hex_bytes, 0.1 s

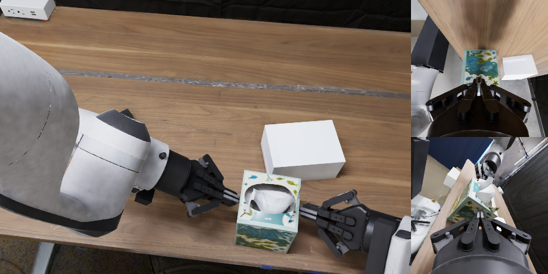R 198 685 271, -78 40 49, 12 -67 74, 1. L 45 680 297, 84 53 -15, 18 -1 98, 1. Camera 796, 0 84 54, 100 0 0

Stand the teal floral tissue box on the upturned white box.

800800800800800800FEA8038047FD800800800FFC
